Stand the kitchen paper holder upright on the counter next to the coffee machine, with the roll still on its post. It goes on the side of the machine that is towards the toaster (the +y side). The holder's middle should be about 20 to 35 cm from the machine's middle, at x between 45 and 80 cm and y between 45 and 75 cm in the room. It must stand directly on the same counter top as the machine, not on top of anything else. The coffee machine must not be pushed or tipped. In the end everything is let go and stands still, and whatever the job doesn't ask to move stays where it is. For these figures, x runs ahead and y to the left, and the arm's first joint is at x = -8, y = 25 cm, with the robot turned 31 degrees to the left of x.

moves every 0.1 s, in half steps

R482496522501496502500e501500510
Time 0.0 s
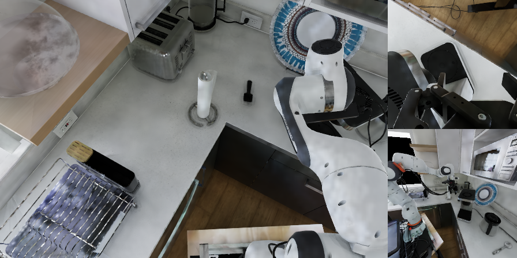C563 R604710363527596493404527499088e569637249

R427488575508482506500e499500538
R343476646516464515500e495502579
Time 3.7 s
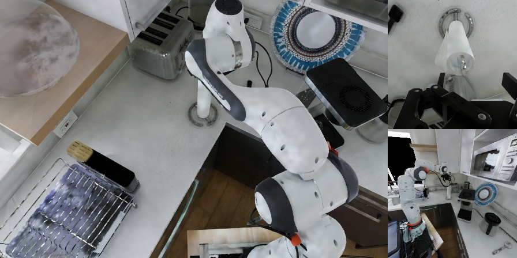C563 R510702411487597519416499446088e560644285

R501512510503496500460
R501526523503492500460
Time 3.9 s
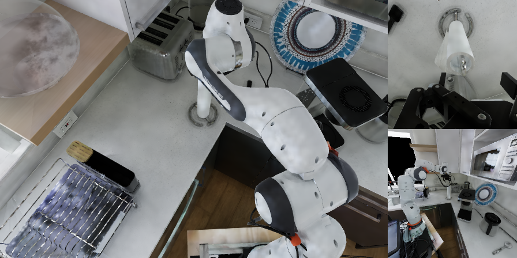C563 R510702411487597519416499445079e560645285

R503544527503490500460
R500562530504488502460
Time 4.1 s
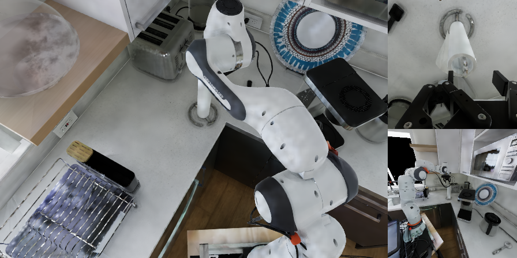C563 R511704412487597519418500443059e560645286

R497564530504490502469
R494558524504492502479
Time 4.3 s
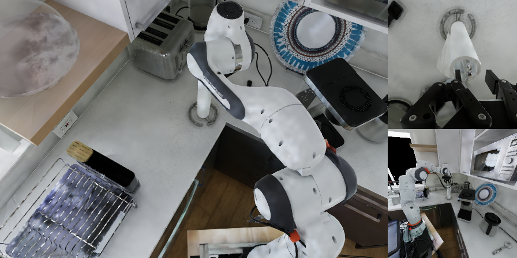C563 R511707413486597518419499441044e560645287

R495542518504496502489
R493530517
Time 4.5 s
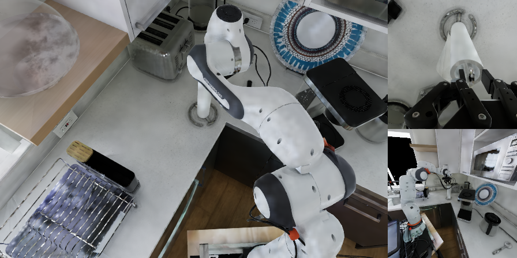C563 R511711413486597517420499440032e560646288

R493518514505498503468
R493512514505500503468
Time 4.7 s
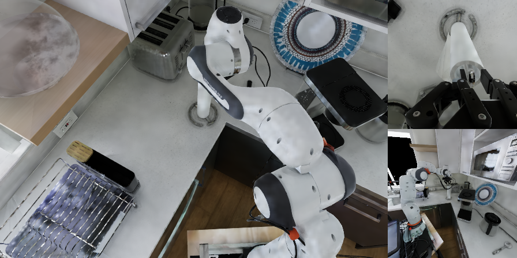C563 R511712413486597518420499440024e560646288

R495508512505500503471
R498510513504500502481
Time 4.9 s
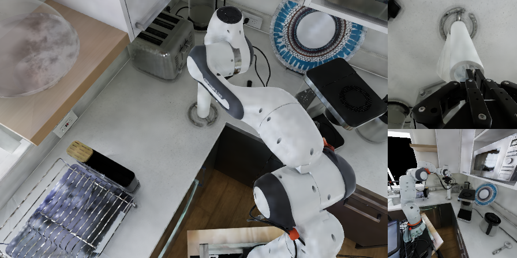C563 R511712414485597518420499440010e560646288

R496510511504500502491
R495510510504498502490
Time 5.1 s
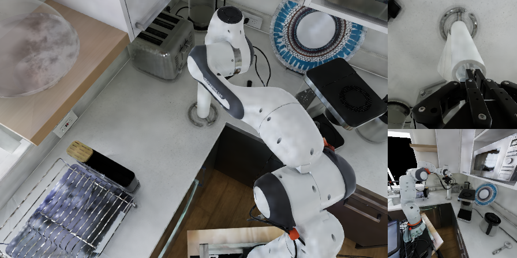C563 R511712414485597518420499440010e560646288

R495510510504498502490
R495510507
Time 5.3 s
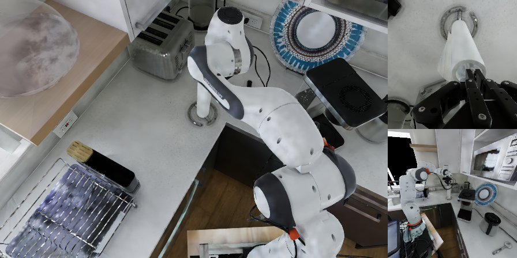C563 R511712414485597519420499440010e560646288

R495510504
R497510503
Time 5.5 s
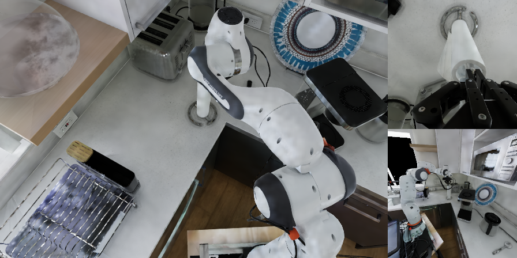C563 R511712415485597520420500440010e560646288

R498510501
R498496501
R498484501
R498466501
R498446501
R498436501
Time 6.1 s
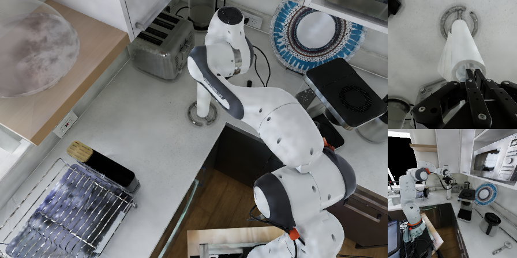C563 R511711415485597520420500440010e560646288

R498428501
R498434501
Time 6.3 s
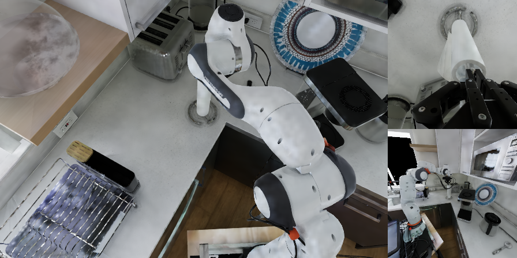C563 R511709415484597520420500440010e560646288

R497446500
R497458500
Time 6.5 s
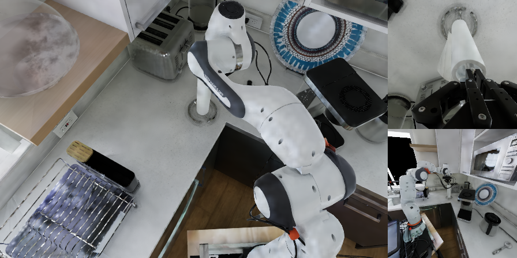C563 R511707415484597520420500440010e560646288

R499464498
R499466498
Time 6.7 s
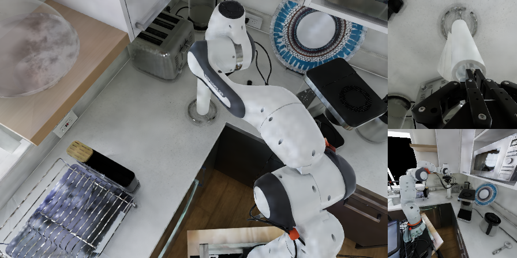C563 R511707415484597520420500440010e560646288

R497466500
R497468500
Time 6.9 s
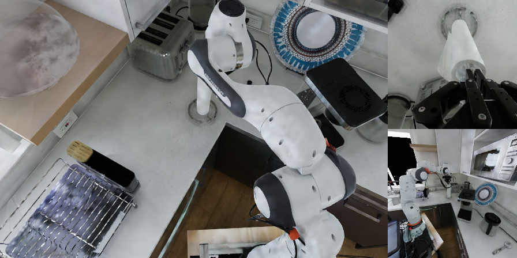C563 R511705415484597519420499439010e560646288

R497476503
R497488503
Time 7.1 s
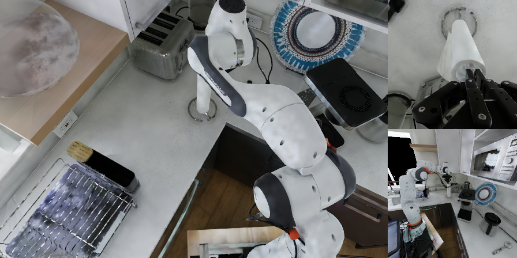C563 R510702415484597520421499439010e560646288

hold
R498506501
